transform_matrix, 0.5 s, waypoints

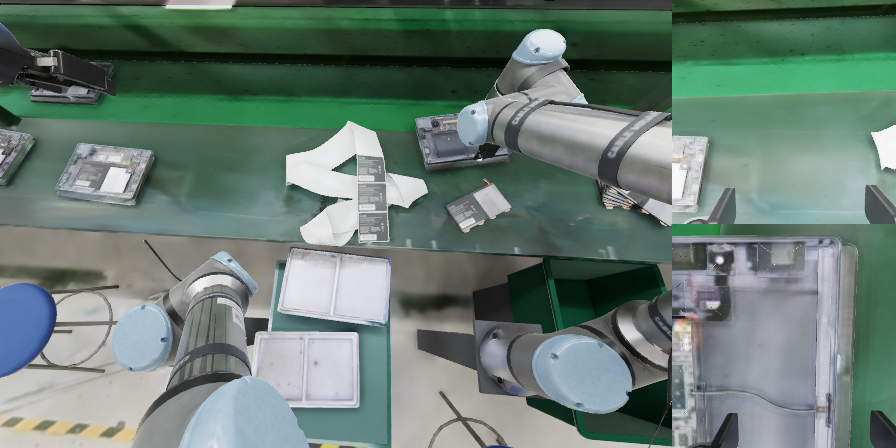R 565 -325 55, 0 0 -100, -98 -20 0, 88. L 370 441 431, 48 0 -88, -2 -100 -1, 87. Camera 51 15 753, 33 6 -94, 7 -100 -4
right matrix: 0.195 -0.981 0.005 0.565 -0.981 -0.195 -0.004 -0.325 0.005 -0.004 -1.000 0.055; gripper: 0.088
left matrix: 0.877 -0.019 0.480 0.370 -0.022 -1.000 0.001 0.441 0.479 -0.011 -0.878 0.431; gripper: 0.087

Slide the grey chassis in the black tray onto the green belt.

right matrix: 0.189 -0.982 0.003 0.603 -0.982 -0.189 -0.001 -0.317 0.001 -0.002 -1.000 0.051
